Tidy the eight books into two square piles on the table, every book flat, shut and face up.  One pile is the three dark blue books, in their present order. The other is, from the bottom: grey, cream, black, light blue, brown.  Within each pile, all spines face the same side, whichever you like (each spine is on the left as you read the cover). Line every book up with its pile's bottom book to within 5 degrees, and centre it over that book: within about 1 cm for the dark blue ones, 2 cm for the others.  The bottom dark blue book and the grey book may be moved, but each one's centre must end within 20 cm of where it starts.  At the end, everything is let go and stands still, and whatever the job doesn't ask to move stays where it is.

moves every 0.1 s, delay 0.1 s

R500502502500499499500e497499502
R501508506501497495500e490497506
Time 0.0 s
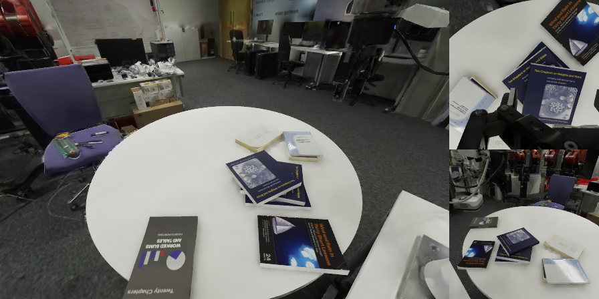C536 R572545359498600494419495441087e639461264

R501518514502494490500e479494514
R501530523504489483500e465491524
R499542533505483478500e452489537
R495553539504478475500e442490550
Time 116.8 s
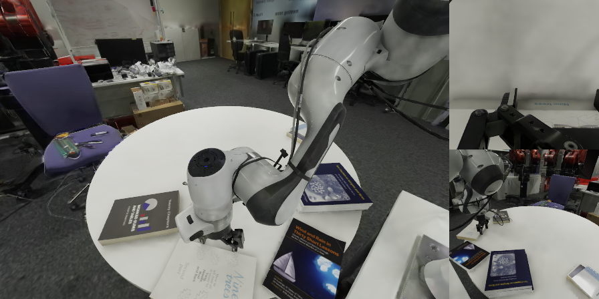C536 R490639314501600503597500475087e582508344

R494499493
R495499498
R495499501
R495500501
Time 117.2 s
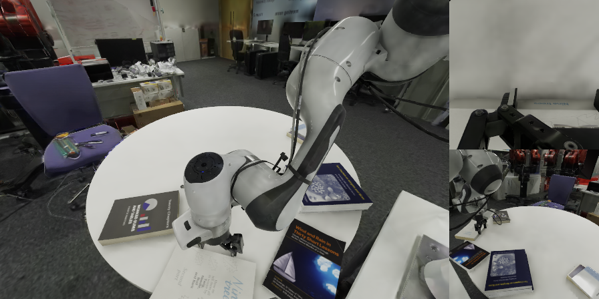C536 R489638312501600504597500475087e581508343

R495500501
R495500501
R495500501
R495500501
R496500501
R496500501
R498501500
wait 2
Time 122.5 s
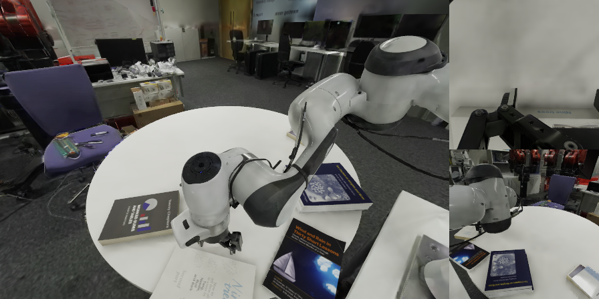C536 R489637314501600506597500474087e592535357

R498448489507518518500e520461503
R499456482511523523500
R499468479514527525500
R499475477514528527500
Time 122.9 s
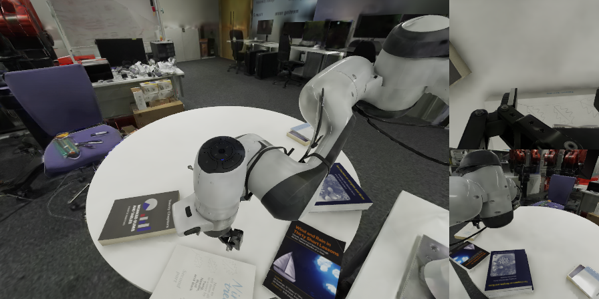C536 R487625313489599512590515460087e597528358

R497476477516529527500
R494475478518530527500
R492475480521531524500
R489474479524531523500
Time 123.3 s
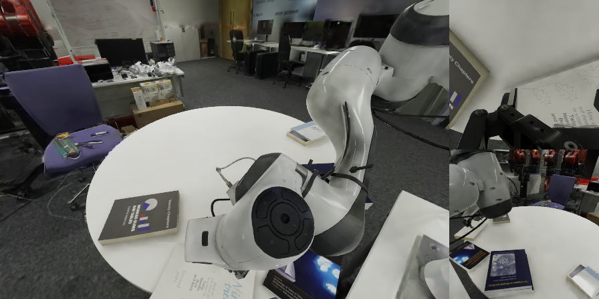C536 R487621305471590532568543441087e594522355

R486474478527531522500
R484475477528531522500
R481477475530531520500
R481480473530532517500
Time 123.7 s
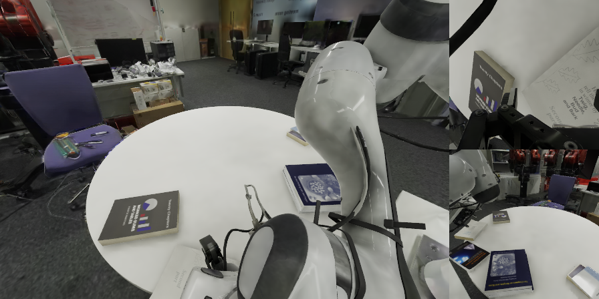C536 R487616297469573561538568437087e575517342

R483485467530533513500
R487490460529534509500
R489503447528535505500
R492516437526536501500
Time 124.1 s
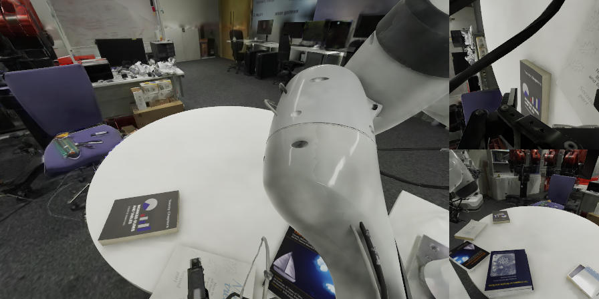C536 R480607285479540589503591460087e551521310

R500524454518529497500e478571390
R509526473511523495500e490557426
R514537492506518493500
R516546505502514493500
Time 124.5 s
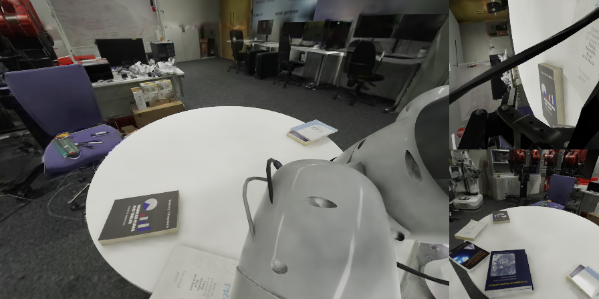C536 R475607270494523597491597477087e543534282

R517552510501511492500
R517556508501509493500
R515559503500506493500e503535478
R513560500500505494500e505534474
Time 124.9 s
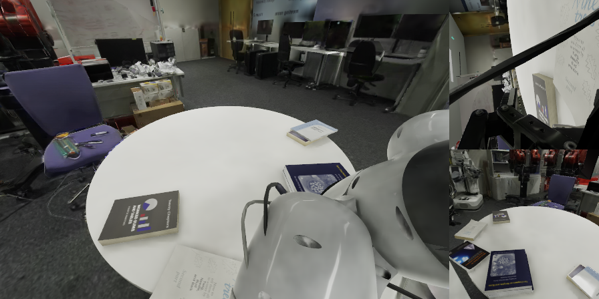C536 R476615272501522598490597478087e543541278

R513546499500504494500
R514532498500505494500
R515523498500505494500
R515519499499505494500
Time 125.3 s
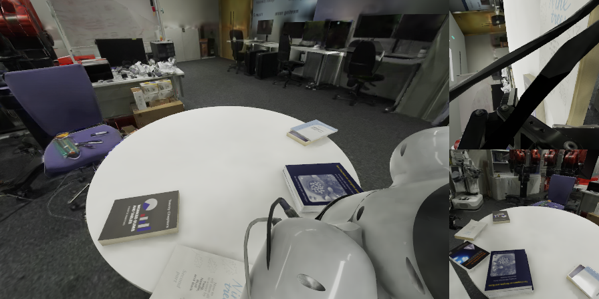C536 R475625272501521598490597479087e543546273

R515519501499505493500
R516520501499505493500
R513517501500503494500
R509512500500502495500
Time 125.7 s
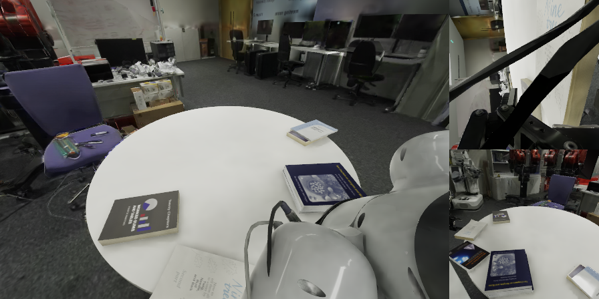C536 R477628272504522597491597478087e544547272

R505505500500501497500
hold
R500496500
R500495500
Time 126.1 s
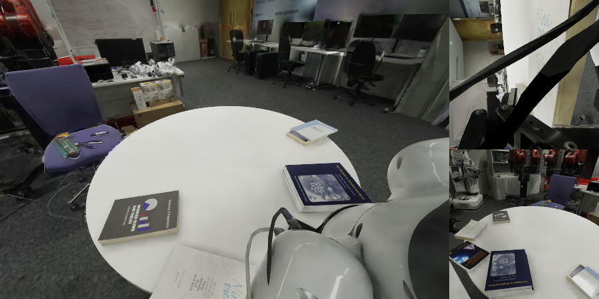C536 R479631272506522597494597478087e544550271

R500496500
R501496500
R501496500
R501496500
R501496500
R500497500
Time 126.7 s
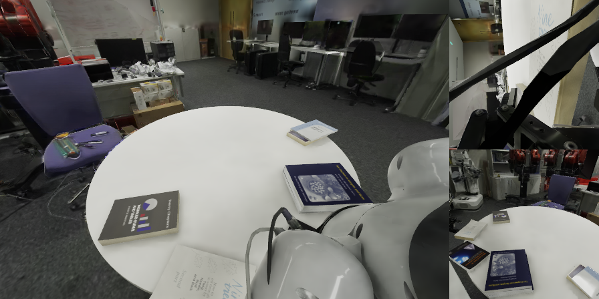C536 R479631272506522597494597478087e544550271

R500498500
R501499500
hold
hold
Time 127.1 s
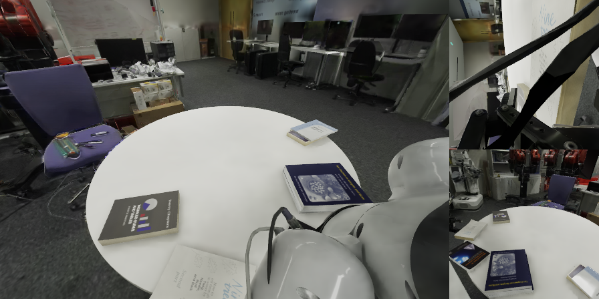C536 R479630272506522597494597478087e544549271

hold
hold
hold
hold
